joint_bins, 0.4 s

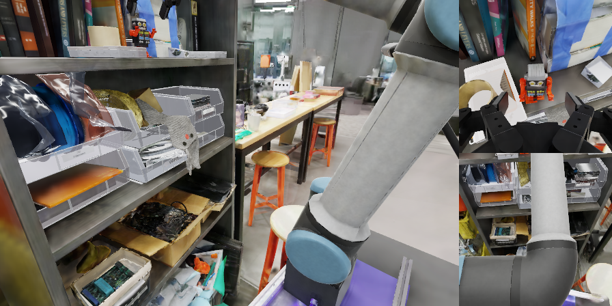R joints -169 -107 86 -114 -100 10, 460 183 874, 72 -4 -69, -5 -100 0, 74. Camera -145 532 769, 63 -68 -38, -73 -68 0

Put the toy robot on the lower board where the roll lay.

123 131 134 118 136 121 215
